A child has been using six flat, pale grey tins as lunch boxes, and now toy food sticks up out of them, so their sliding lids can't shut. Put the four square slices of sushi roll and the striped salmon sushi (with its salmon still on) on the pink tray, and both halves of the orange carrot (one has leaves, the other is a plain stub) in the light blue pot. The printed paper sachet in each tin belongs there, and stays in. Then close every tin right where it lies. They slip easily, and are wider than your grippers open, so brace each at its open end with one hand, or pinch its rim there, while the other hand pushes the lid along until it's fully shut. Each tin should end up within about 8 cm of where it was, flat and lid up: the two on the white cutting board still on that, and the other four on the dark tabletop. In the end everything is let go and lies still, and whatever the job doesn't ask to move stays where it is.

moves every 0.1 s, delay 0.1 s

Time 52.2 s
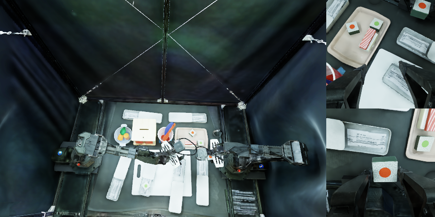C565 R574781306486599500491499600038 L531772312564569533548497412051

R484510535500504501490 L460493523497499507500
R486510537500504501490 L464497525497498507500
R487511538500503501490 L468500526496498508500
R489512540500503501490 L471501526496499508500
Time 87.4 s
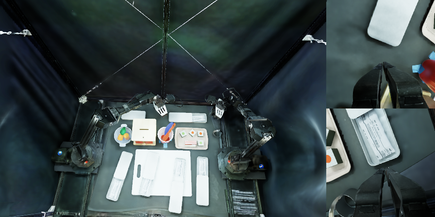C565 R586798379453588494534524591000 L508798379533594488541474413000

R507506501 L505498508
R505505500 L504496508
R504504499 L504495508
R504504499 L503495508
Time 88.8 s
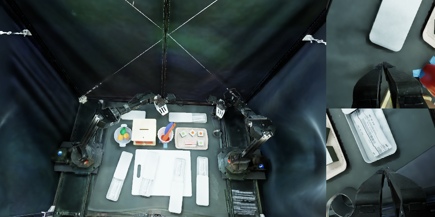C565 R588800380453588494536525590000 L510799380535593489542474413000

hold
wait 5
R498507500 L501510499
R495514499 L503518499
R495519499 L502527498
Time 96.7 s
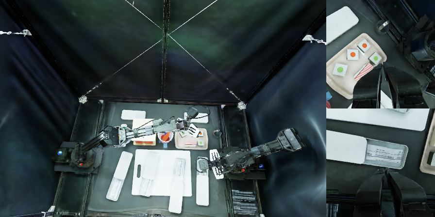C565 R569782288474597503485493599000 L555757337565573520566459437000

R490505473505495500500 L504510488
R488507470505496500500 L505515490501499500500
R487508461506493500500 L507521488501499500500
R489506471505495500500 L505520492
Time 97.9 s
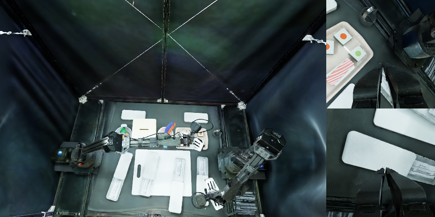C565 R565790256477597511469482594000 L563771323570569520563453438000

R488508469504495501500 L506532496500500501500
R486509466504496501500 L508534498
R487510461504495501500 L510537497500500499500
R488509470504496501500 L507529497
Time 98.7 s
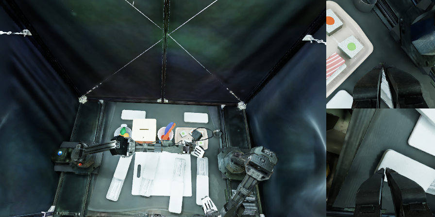C565 R561796237478596515460477589000 L569790318571568518562451439000

R491507487501498502500 L503514503
R491505488 L503511503501500499500
R491504490 L502510503
R491504490501499502500 L502510503
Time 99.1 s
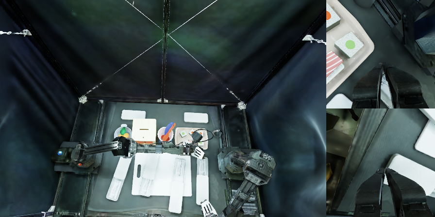C565 R561798234478596516459476588000 L570795317572567518562450439000

R491504490 L501512503
R491504490501498502500 L501511503
R492503493 L501506503
R493501495 L500503503
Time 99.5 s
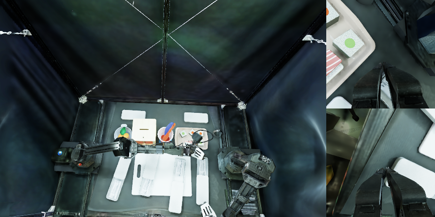C565 R560799232478596517458475587000 L570798317572567518562450439000

R492500497 L500501504
R493500497 L500502504
R493501497 L499502505
R493500497 L499501504
R494500497 L500500505
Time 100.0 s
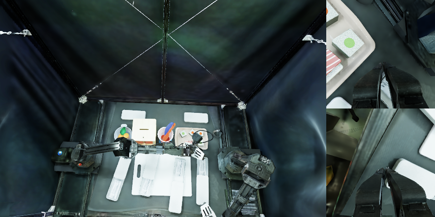C565 R559800231477596517458474587000 L571798317572567518561451438000

R497500499 L499501503
R497500500 L500500502
hold
hold
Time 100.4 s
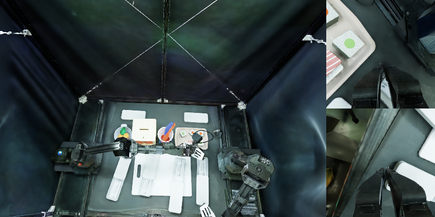C565 R558800230476596517458474587000 L571798317572567518562451438000

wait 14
R501507501 L500509497
R501514504 L500518495
R502521505 L499526494
R503524506 L498530494
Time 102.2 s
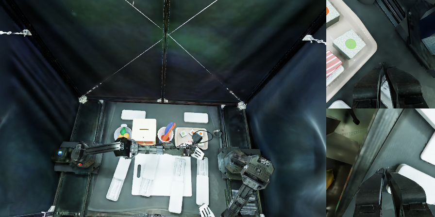C565 R558802230475596516457475587000 L571801318572566519561450439000

R503522506 L498530494
R503520506 L497528495
R503513508 L498518495
R503506510 L497513495
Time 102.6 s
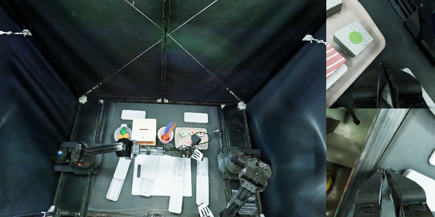C565 R558809230475596516457475587000 L571809318572566519562450439000

R503501516 L497505495
R504498521 L497501495
R504495532 L497497495
R504495539 L497495495
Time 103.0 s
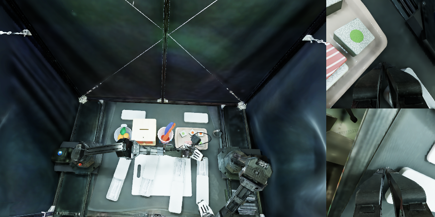C565 R559809235476596517458474587000 L571809318573566519561450439000

R504497544 L497496495
R506499546 L498494495
R506500547 L498495495
R506501544 L498495495
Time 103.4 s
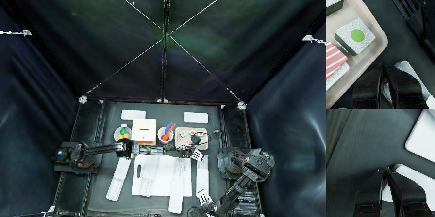C565 R560808250475596516458475587000 L571809318572567519562450439000

R505502533 L499495495
R506502528 L499496495
R506502526 L499495495
R506502525 L500496495
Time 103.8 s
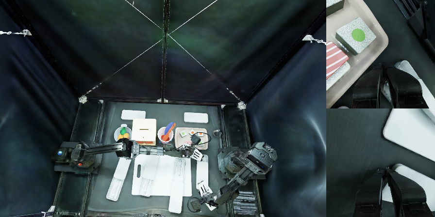C565 R561808260475596516458475587000 L570809318571567519563451439000

R505502521 L501496495
R506503519 L501496496
R505502514 L501498496
R505502512 L501498496
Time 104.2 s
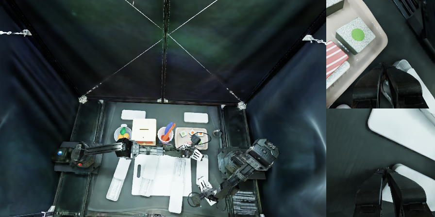C565 R561808265475596516458475587000 L570808317571567519562451439000

R505502512
R505502514
R505503514
R505503513 L501499498
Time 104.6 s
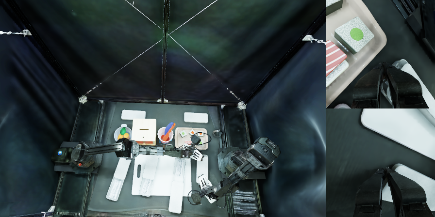C565 R561808267475596516458475587000 L570808317571567519562451439000

R505503510
R505503507
R505503506
R505502506
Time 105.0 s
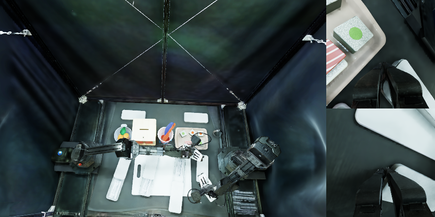C565 R561808268475596515458475587000 L570808317572567519562451439000

R505502506
R505503505
R503502504
R503502503
R502501503
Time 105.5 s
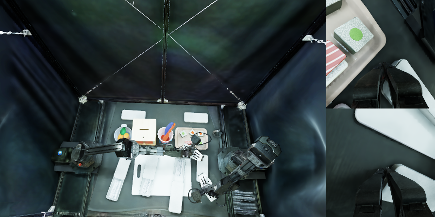C565 R562808269475596516458475587000 L570808317572567519562451439000

R502502503
R501501502
R501501502
R501501502 L501496511
R501501502 L502492523
R500494495 L501479522
R498486484 L499469519
R496486483 L498473516
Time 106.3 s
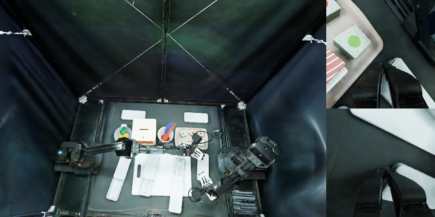C565 R563808270478596519459473587000 L571804318571568517561452437000

R490477476498500504500 L496472513500502500500
R484468473497501507500 L492476511500506502500
R484468473497501507500 L491481513500506502500
R479475470497501509500 L485491511499509505500
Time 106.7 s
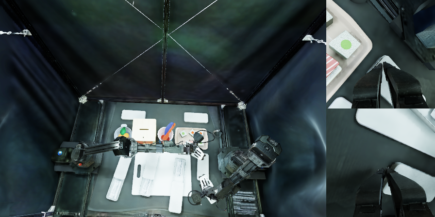C565 R561802266476595521460471587000 L570796316572568512556452433000

R474481467497502511500 L481497510499512507500
R470486464498503512500 L478498509499515508500
R470489463499503512500 L477501507499515508500
R470491462499503512500 L477501505499516508500
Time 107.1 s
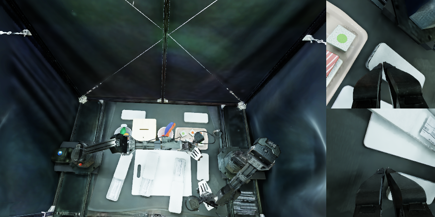C565 R552797258466591523470466589000 L564794312567574496542457420000

R470491462499502512500 L476502505500516508500
R470492461499502512500 L476502504500516508500
R470492462499502512500 L476502504501516508500
R470491462500502512500 L476503506501516508500
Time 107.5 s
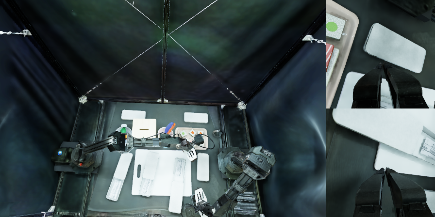C565 R544796250458587526478462590000 L557795308559579484527462412000

R470490461500502512500 L475502507502516508500
R470490460500502512500 L476503510502516509500
R471489460500502512500 L477503511502516508500
R472488461500502512500 L479503515502516508500
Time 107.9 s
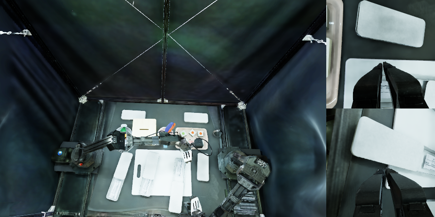C565 R533796240449579533488456589000 L548795305544586473505468406000

R472488461500502511500 L479506517503516508500
R480489471499501508500 L486508517502509506500
R483489473499500508500 L487511518501507507500
R483488472499500508500 L487510519502508507500
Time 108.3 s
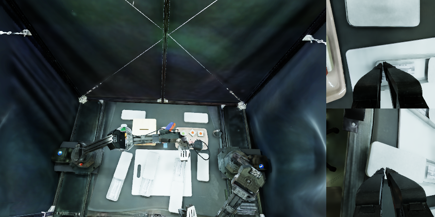C565 R525795233444574537494451587000 L543794305534589469489471405000

R483489471499500508500 L486510520502509507500
R489488476498500507500 L491510519501505505500
R491491479497500506500 L492513519501502504500
R492494480497499505500 L492514518501502504500
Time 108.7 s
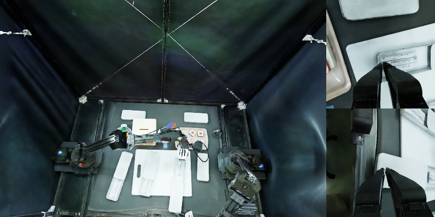C565 R522795229441570540498449586000 L540793307527591468480473406000

R492495479497499505500 L491517518501502504500
R493494480497499505500 L492515518500501504500
R493493480497499505500 L492515518500501504500
R494493481498499505500 L492517518500501504500
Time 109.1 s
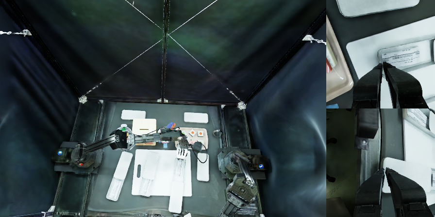C565 R519797227440568542500448585000 L539795307523592468475474407000

R493492481497499505500 L493515517501501504500
R494491482496499505500 L493515517500500504500
R497490484496499504500 L495512516500499503500
R498489485497498504500 L496511517500497502500
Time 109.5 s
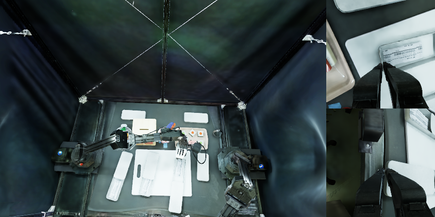C565 R518799226439567543501447585000 L537796308520593468471475408000

R498488486496498504500 L497510515499497502500
R499488485496498503500 L497511515499497502500
R499487485496498503500 L496510515499497503500
R499490489497499502500 L496510513499497503500
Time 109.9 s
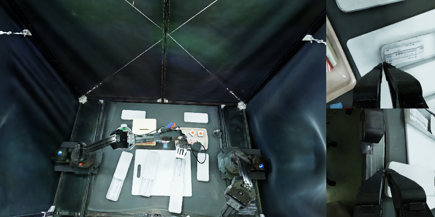C565 R517798225438566542501448585000 L537797309520593469472475407000

R499492493498499502500 L498506507
R499495497 L500502501
R499496499
R500496499
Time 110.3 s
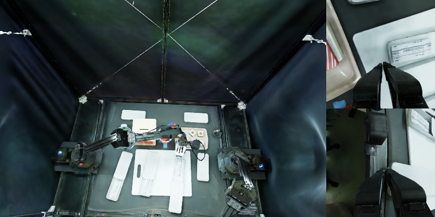C565 R517797223437566541501449586000 L536799312519593468474474407000

R500496499
R500497499
R500498499
hold
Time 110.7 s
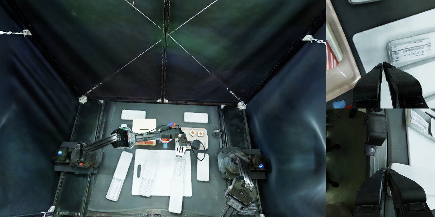C565 R517796222437566540501449586000 L536799312519593468474474407000

hold
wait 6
R500506502 L501507498
R501513504 L502516496
R501519505 L501524496
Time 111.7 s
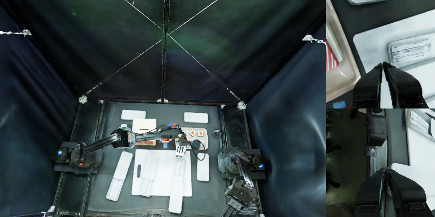C565 R517796222436566539502451587000 L537800312520593469475474407000

R501525506 L499528495
R502527506 L498527497
R503528506503500498500 L498524498
R502521509503501498500 L497517499
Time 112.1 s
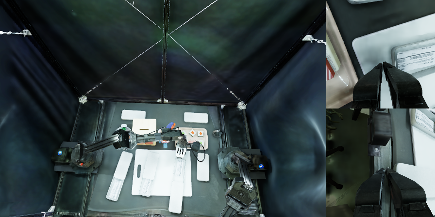C565 R517800222435566538503452588000 L538807311520593469475474407000

R503515512503501497500 L496510498
R504512518503501497500 L497503499
R504509525503501497500 L496501499
R504506536502502496500 L496499498
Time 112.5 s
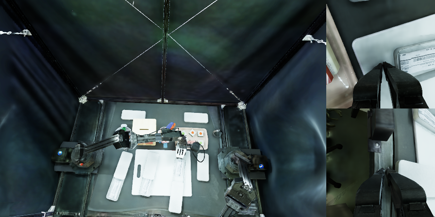C565 R518803225436567539501450587000 L538809311520593469475474407000

R504504544501503496500 L497496499
R503505534501502497500 L497497499
R504505534501502497500 L498496500
R506507539501502496500 L499496499
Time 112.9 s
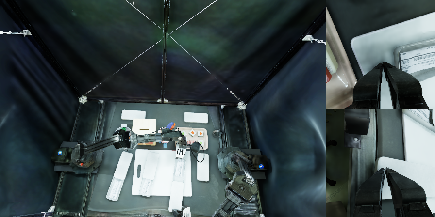C565 R519803234439568540502451587000 L537809311519593468475473407000

R505506531501502497500 L499497499
R504507535502503497500 L499496499
R506507541502502496500 L499496500
R506507532501502497500 L499497500
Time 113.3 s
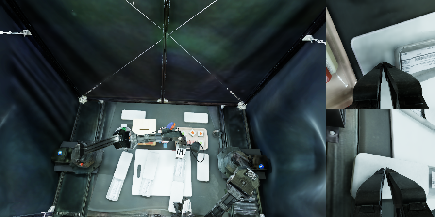C565 R521803245441570540501451587000 L537809311519593468475473407000

R505507536501503496500 L500497499
R507508538502502496500 L499497500
R507508533502502496500 L500497500
R506509531502502496500 L500497500
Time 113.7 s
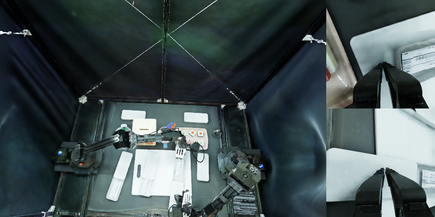C565 R522803254443571541502452587000 L537809311518593468475473407000

R507509529502502496500 L501498500
R507510527503501496500
R505509525503501496500
R506510523503502496500
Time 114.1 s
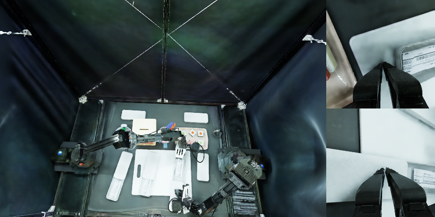C565 R523803261444572541502452588000 L537808311518593468475473407000

R506510518502502496500 L501498501
R506510517502501496500
R506511517502501496500
R507512519503502496500
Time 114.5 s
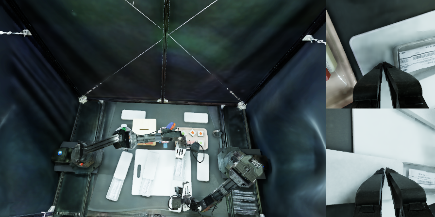C565 R523802263444572540502452588000 L537808311518593468475473407000

R507511520503502496500
R507512519503502496500
R506512517503502496500
R507512514503501496500
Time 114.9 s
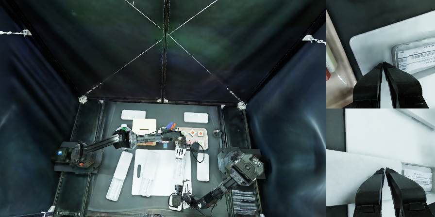C565 R523802266444572541502452588000 L537808311518593468475473407000

R506512512503501496500
R507512511503502496500
R506512510503502496500
R507512511503502496500
R506511510503501496500
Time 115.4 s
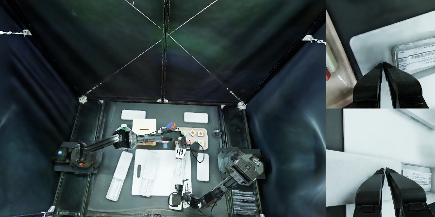C565 R523802267445572542502451587000 L537808311519593468475473407000

R506511507502501496500
R506511507502501497500
R505511507501501497500
R506511506501501497500
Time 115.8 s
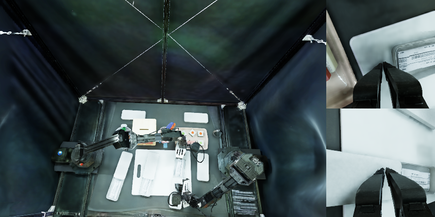C565 R523802268445572542502451587000 L537808311519593468475473407000

R505511506501502497500
R505511505501502497500
R505511506501502497500
R506511506501502497500 L500496507
R505511506501502497500 L501492513
R504501498501502497500 L498481510
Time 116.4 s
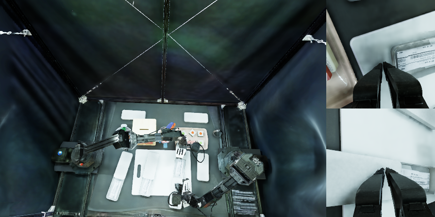C565 R523802268445572542502451587000 L537806311519593468474474407000

R504492491501502497500 L494476509501499500500
R502480484 L498476492502499499500
R498470477500499501500 L502478476503499499500
R498472480 L501492474
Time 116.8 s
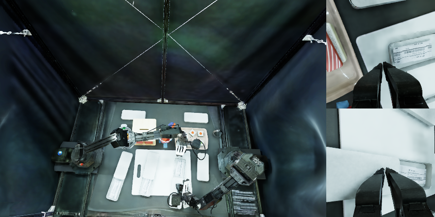C565 R525799267449573545502449586000 L538797312522593470474476407000

R497482478499499503500 L500501466504501500500
R496490476499499503500 L499504464505500498500
R496493474499498503500 L499506464505499498500
R495498466499498503500 L497507473506500499500
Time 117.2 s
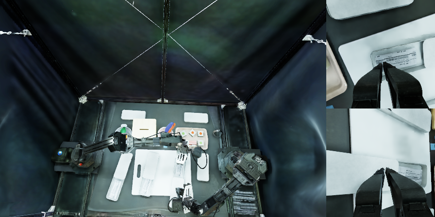C565 R524793261446572544503449586000 L539795301524593474473481406000

R494500459500498503500 L497506485508500499500
R495500458500498503500 L497505496508499499500
R496501457500498504500 L496502516507499500500
R495501460499499504500 L495501529507499502500
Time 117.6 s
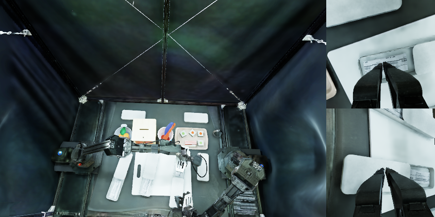C565 R522792249443570543503449586000 L539794295528594481471489405000

R496501464500499504500 L495501534506498502500
R497500471500499503500 L496502532505498502500
R497502476499498503500 L498504527504499501500
R497504479499499503500 L498509521503499501500
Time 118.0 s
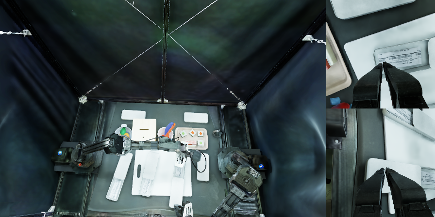C565 R520793239440568542503449586000 L538794304527596488472496404000

R497505481 L499510517503499501500
R498505482 L498512515503499502500
R499503484 L497513514502499502500
R499503485499498502500 L497514515502499502500
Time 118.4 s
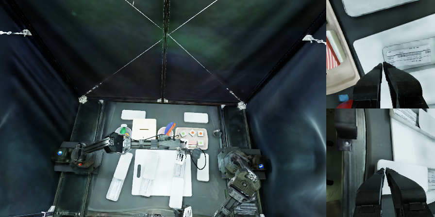C565 R519795235440567542504449586000 L538794307528596490472498404000

R499503486 L497516514502499502500
R499503485 L495517514502499503500
R499502486 L495517513502499503500
R499501489 L494517510501499504500
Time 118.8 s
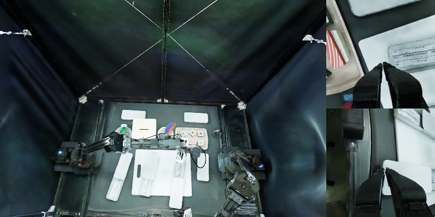C565 R519796232439567542504450586000 L539794310529595492471500404000

R499500492 L495516507500499503500
R500500492 L495516506500499504500
R500499493 L495516506500499504500
R500499494 L495516505500499503500
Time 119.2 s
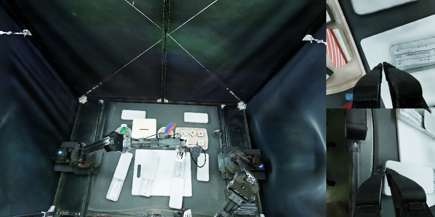C565 R519797232439567542503450586000 L538794311528596492471500404000

R500499493 L497514506
R500499494 L497514505
R500499496 L496511502
L497507499
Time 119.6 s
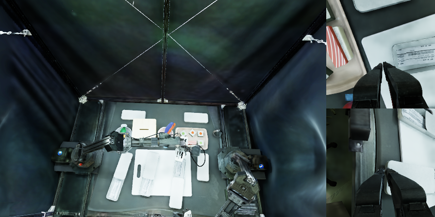C565 R519796230438567541503450587000 L538797312527596492472500404000

L498505501
L499502500
hold
hold
